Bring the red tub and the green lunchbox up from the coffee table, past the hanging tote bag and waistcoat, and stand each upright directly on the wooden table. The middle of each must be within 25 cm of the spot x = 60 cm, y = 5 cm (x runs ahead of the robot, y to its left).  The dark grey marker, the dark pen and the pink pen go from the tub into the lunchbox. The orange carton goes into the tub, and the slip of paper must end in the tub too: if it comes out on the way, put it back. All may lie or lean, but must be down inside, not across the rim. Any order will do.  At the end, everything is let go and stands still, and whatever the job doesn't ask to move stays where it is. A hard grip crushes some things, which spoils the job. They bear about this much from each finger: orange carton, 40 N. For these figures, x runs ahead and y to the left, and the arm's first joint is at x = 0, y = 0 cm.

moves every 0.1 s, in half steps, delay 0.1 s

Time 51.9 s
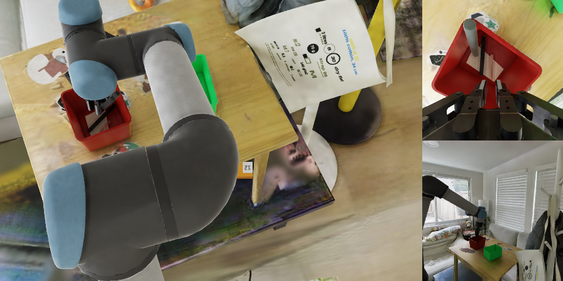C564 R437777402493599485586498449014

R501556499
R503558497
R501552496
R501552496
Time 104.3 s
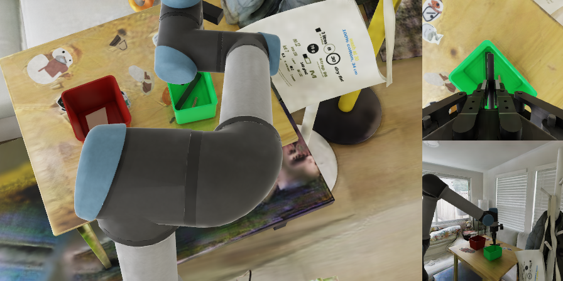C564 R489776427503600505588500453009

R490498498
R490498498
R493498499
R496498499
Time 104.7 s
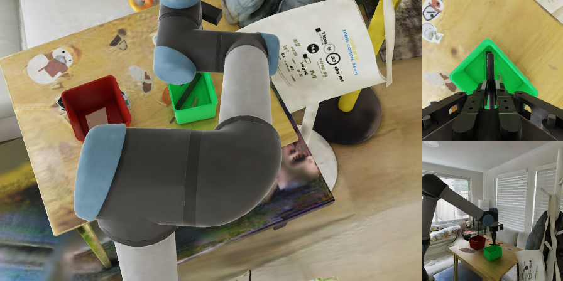C564 R488776427503600505588500453009

hold
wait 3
R500510500
R500522500
R500534500
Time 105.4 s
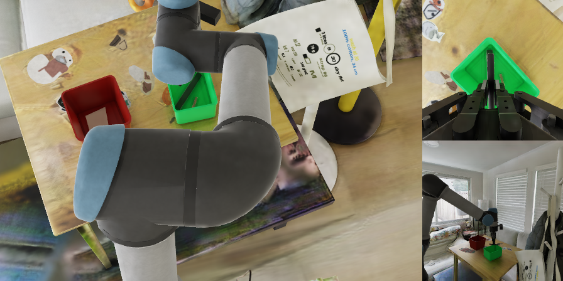C564 R487776427503600505588500453009

R500540500
R500546500
R500548500
R500550500
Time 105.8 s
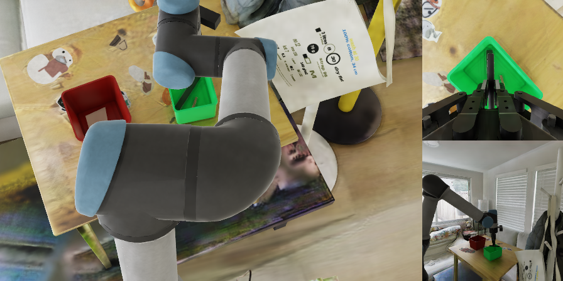C564 R487780427503600505588500453009

R500552500
R500554500
R500554500
R500554500
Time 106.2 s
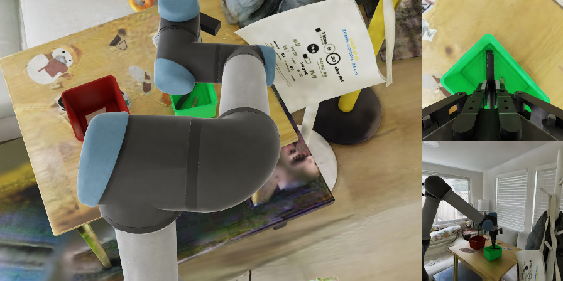C564 R487786427503600505588500453009

R500548500
R500542500
R500536500
R500530500
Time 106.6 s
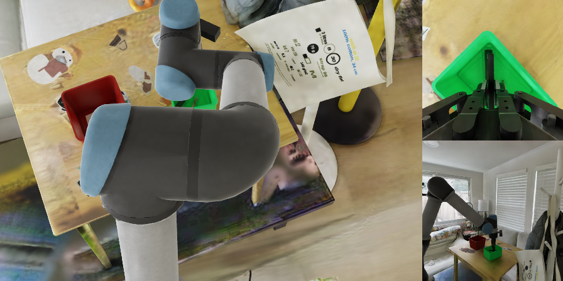C564 R487791426503600505588500453009

R500524500
R500518500499500499514
R500512500499500499513
R500508500499500499513
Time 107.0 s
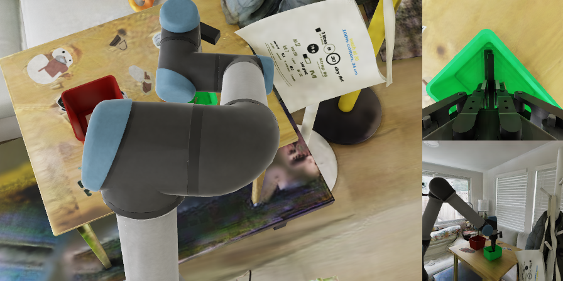C564 R487793426503600505588500453009

R500506500500500500513
R499506501500500500507
R499504501
hold
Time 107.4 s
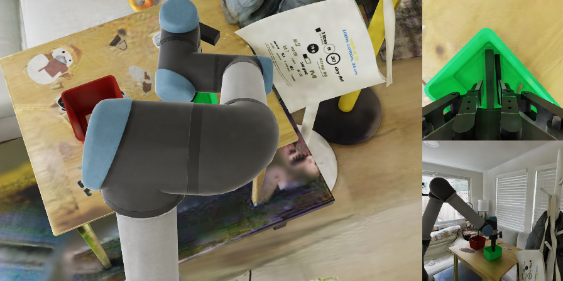C564 R487794426503600505588500453022

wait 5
R501494501
R501490501
R501480501
R501470501
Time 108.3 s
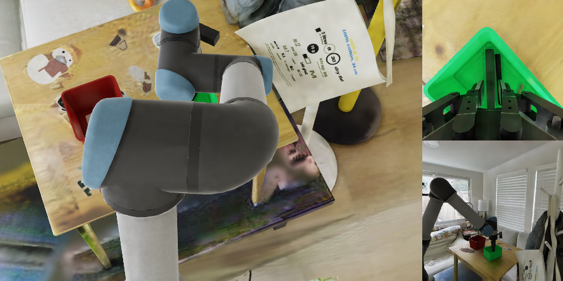C564 R487794426503600505588500453022

R501448501500500500540
R501430501500500500540
R501410501500500500540
R501396501500500500540
